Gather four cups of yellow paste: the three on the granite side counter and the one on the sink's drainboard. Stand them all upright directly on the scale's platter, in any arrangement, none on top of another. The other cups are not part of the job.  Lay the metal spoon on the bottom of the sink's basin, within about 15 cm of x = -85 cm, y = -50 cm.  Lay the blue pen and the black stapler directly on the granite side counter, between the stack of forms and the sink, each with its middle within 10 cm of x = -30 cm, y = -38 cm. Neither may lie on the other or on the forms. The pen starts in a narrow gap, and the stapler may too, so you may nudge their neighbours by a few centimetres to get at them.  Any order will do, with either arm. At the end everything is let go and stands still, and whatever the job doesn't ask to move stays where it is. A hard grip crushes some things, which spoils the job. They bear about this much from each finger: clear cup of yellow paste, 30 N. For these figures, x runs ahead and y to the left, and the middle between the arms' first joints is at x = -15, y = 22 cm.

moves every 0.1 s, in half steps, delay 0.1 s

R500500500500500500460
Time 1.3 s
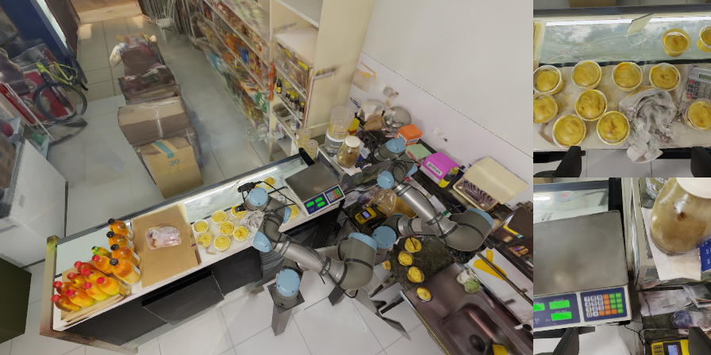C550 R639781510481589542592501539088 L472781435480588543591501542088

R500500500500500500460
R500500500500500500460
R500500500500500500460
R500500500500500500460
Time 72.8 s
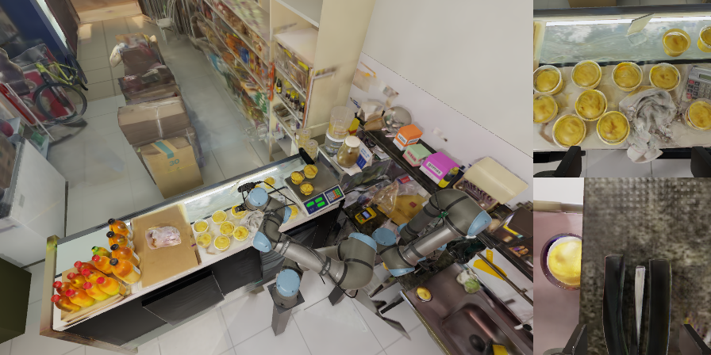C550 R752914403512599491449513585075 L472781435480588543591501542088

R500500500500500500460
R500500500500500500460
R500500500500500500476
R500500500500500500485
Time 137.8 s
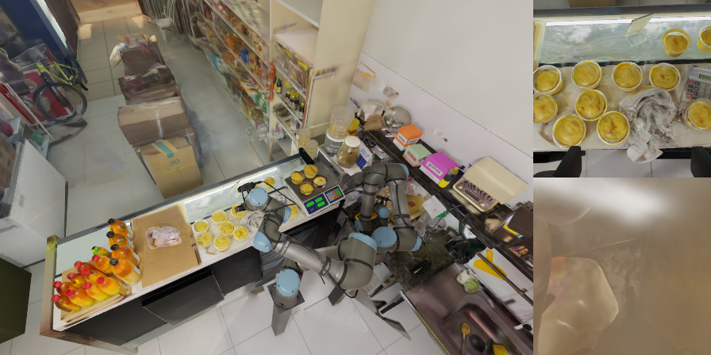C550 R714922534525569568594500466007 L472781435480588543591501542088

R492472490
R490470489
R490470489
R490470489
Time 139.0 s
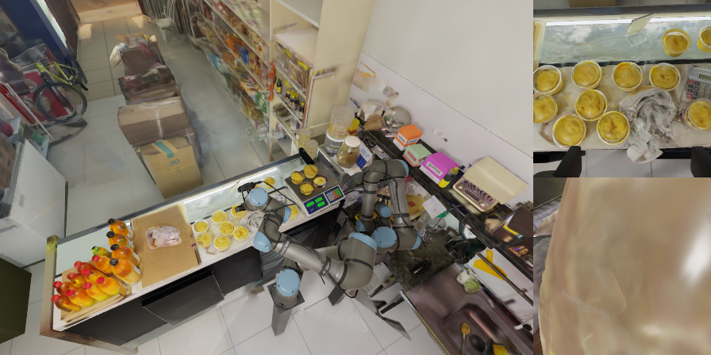C550 R710910528525569568594500466007 L472781435480588543591501542088

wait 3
R498498501
R498498501498502506493
R496498501497506512493
R496496499495510517493
R493494496494514521493
R491492494491520527493
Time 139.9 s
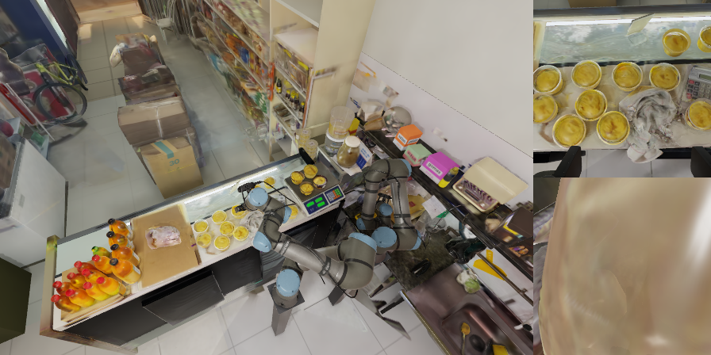C550 R709909528522572566592508461007 L472781435480588543591501542088

R490490491490524530493
R489486487489528534493
R487484480488530538493
R484480473485534541493
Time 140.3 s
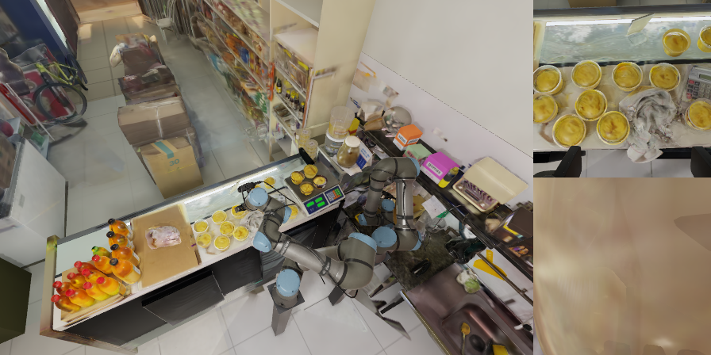C550 R707907526516581557581523445007 L472781435480588543591501542088

R482478466484538543493
R482474458482542543493
R479472449480546544493
R476468442478548544493
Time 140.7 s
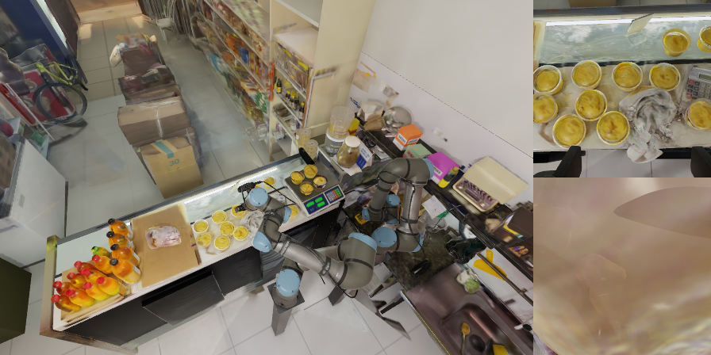C550 R704903519505589545556535424007 L472781435480588543591501542088

R472464434476550543493
R472462428474552543493
R469460423474554543493
R466462418473554540493
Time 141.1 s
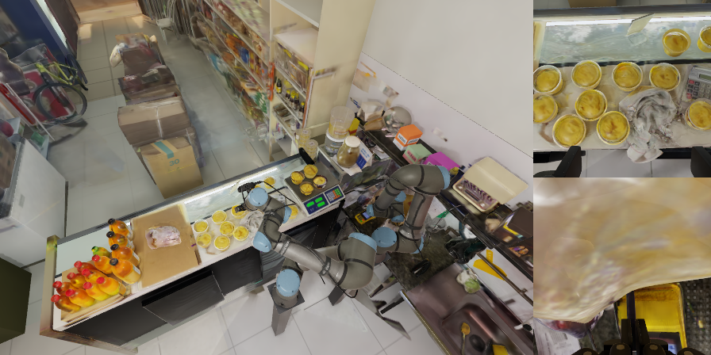C550 R699896507492595530518531407007 L472781435480588543591501542088

R463462415471554538493
R461462415470554535493
R461460415470552533493
R460462417471550531493
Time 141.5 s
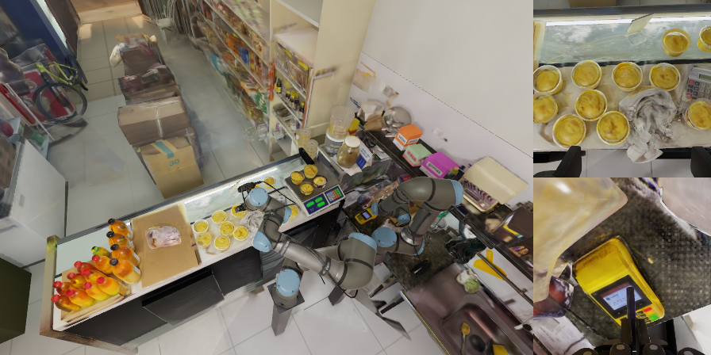C550 R692889492478596518479513403007 L472781435480588543591501542088

R463464422471546530493
R463470428472544526493
R466472435475540522493
R468476442476536520493
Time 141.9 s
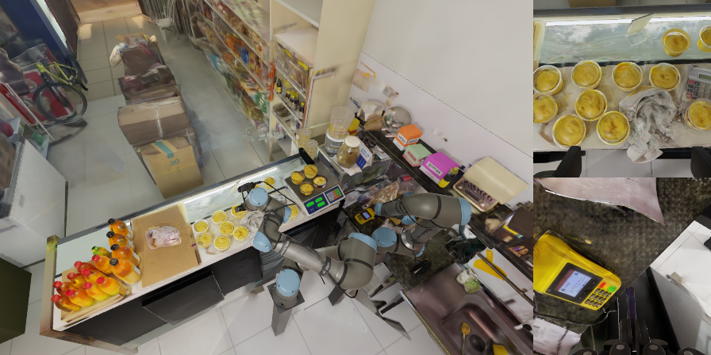C550 R685883478465593509453491412007 L472781435480588543591501542088

R472478449479530517493
R478484459482524514493
R483488471489518510493
R489494480492510506493
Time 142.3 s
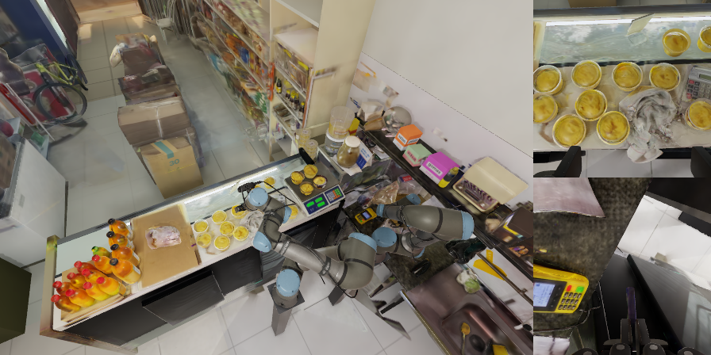C550 R681879471458591505441477423007 L472781435480588543591501542088

R494498490
R499500496
hold
hold
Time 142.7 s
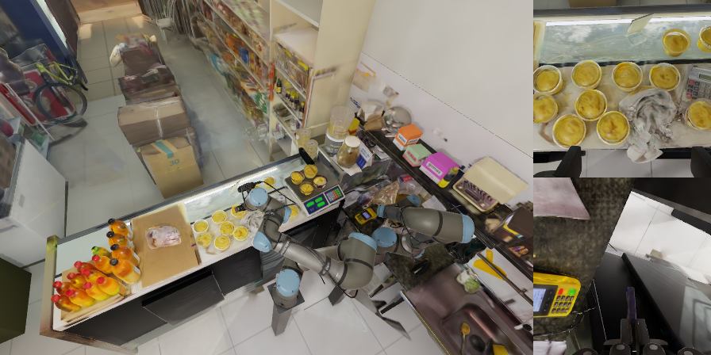C550 R680879469457590504440475424007 L472781435480588543591501542088

hold
R507508498497504497493
R528530487484510490493
R560562471468520481493
R590590450452530471493
R612606429442536462493
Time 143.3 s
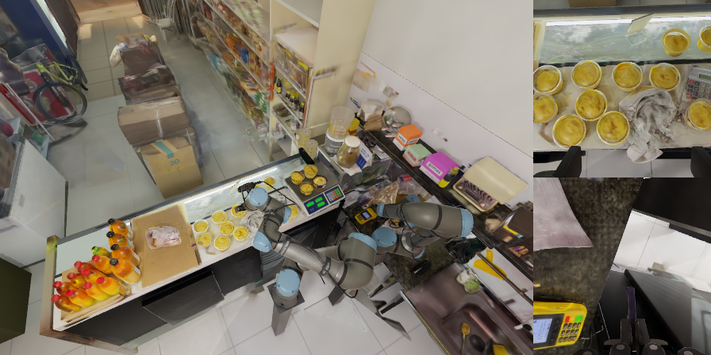C550 R689888465466594493429470436007 L472781435480588543591501542088

R626612408436538454493
R631608390433536449493
R630596380436532445493
R621580375440526445493
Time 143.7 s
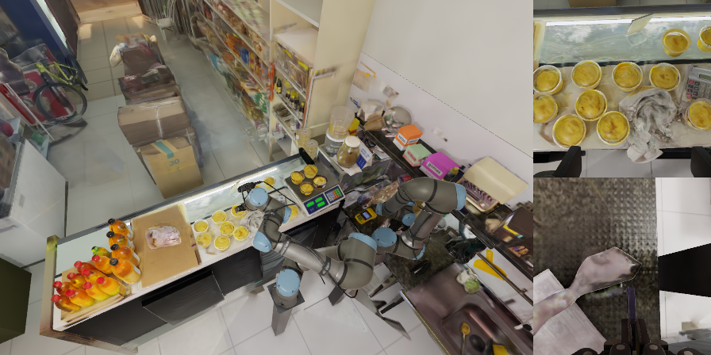C550 R712907446491591459409476467007 L472781435480588543591501542088

R607564380448520449493
R588548395456514455493
R567534421468508464493
R540520451479504478493
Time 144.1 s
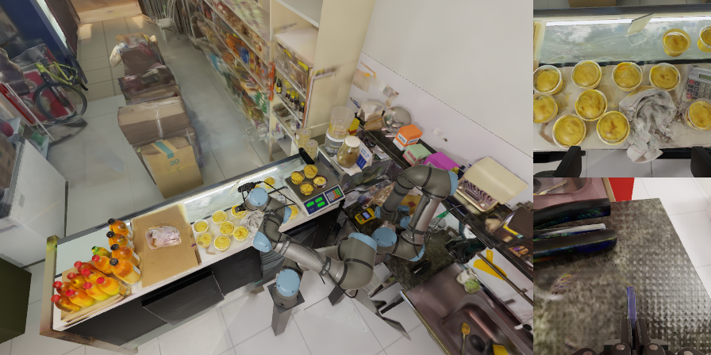C550 R730917427510575435402497481007 L472781435480588543591501542088

R516508477490502491493
R504502493
hold
hold
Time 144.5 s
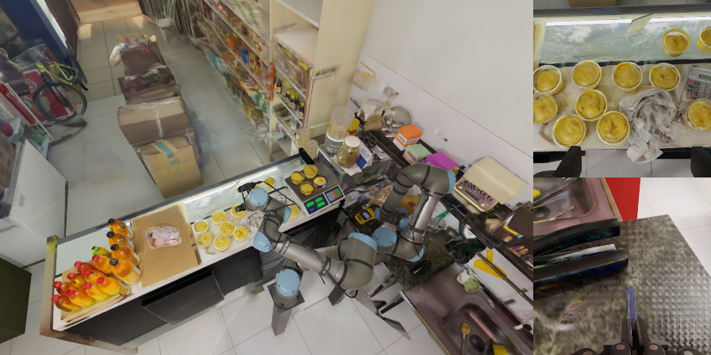C550 R732918424513572431402500482007 L472781435480588543591501542088

hold
R500510500
R500520500
R500526500
R501522498
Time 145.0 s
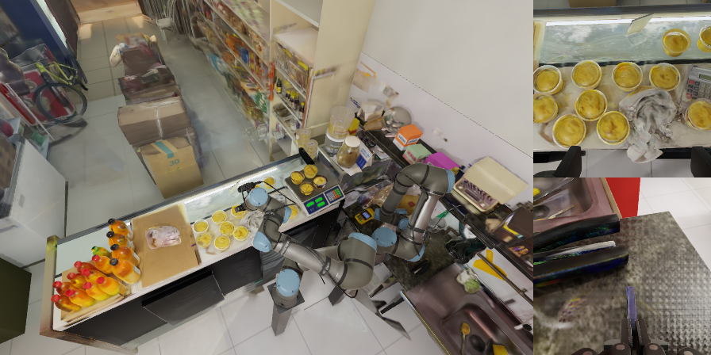C550 R732921424513572431402500482007 L472781435480588543591501542088

R500516500
R500512500
R500508500500500500514
R498506499500500500511
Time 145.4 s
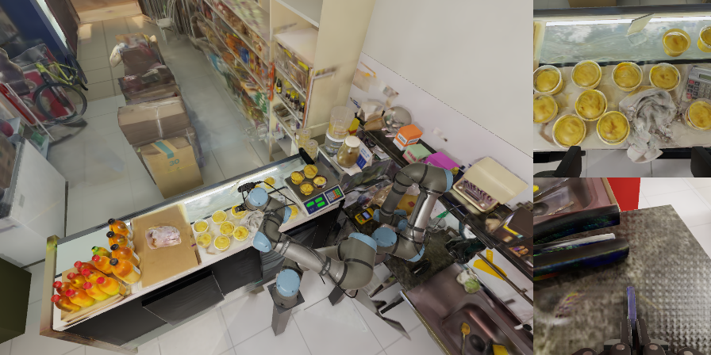C550 R732923424513572431402500482007 L472781435480588543591501542088

R500502500500500500511
hold
R499494502
R499490504
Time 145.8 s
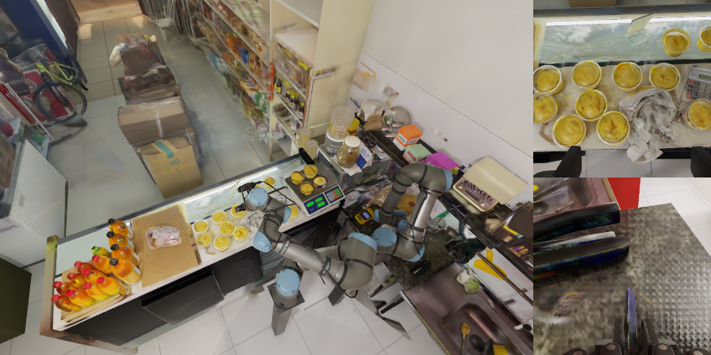C550 R732924424513572431402500482018 L472781435480588543591501542088

R498482508
R497476510
R497470512
R497470512
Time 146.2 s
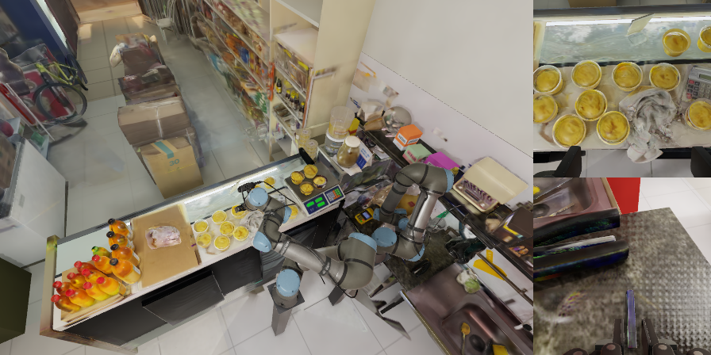C550 R732920426513572431402500482018 L472781435480588543591501542088

R497470512
R497470512
R498480508
R497480510
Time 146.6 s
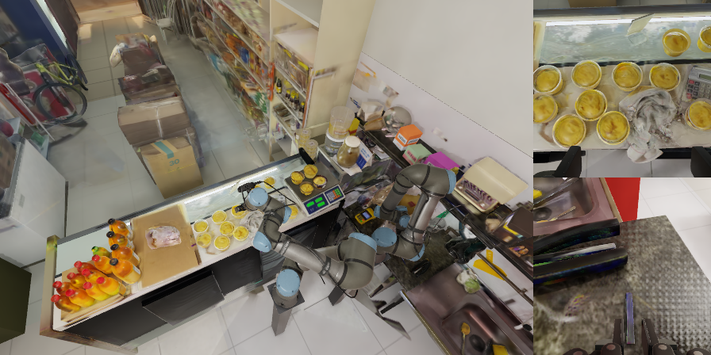C550 R731915428513572431402500482018 L472781435480588543591501542088

R497476510
R499480510
R501492504
hold
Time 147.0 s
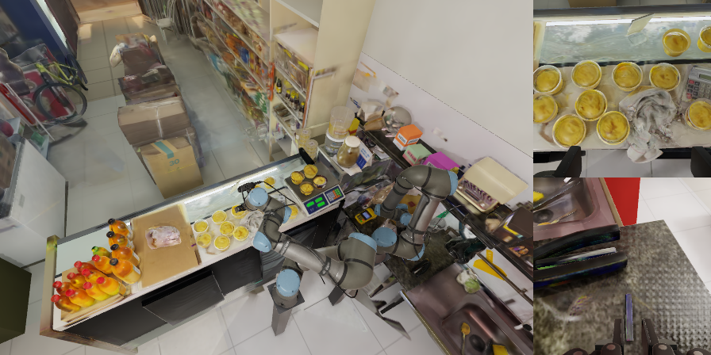C550 R731912429513572431402500482018 L472781435480588543591501542088

hold
hold
hold
hold
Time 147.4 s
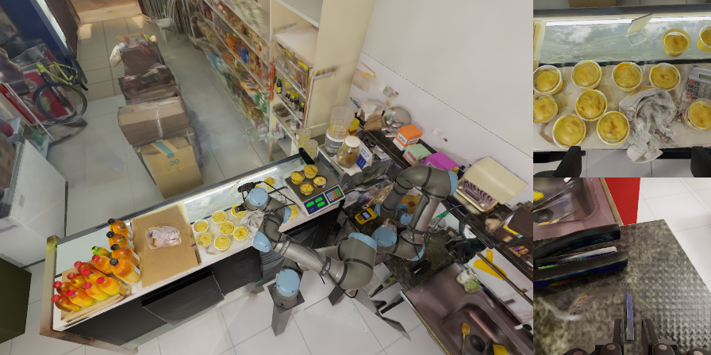C550 R731912429513572431402500482018 L472781435480588543591501542088

hold
hold
hold
hold
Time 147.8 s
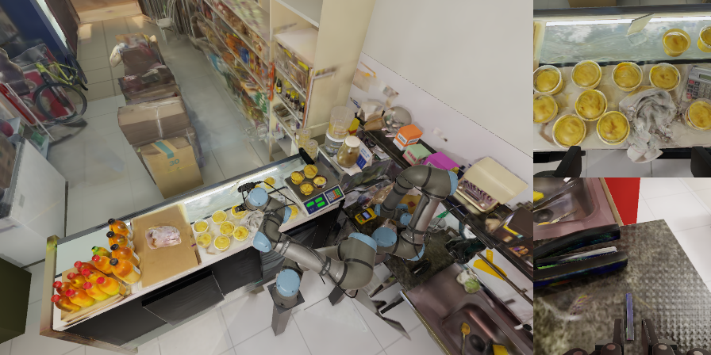C550 R731912429513572431402500482018 L472781435480588543591501542088

hold
hold
hold
hold
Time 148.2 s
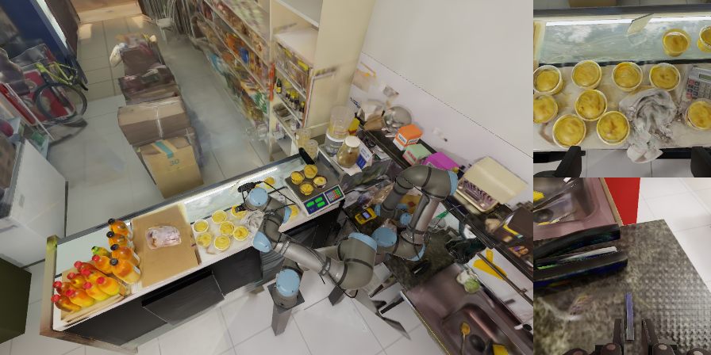C550 R731912429513572431402500482018 L472781435480588543591501542088

done
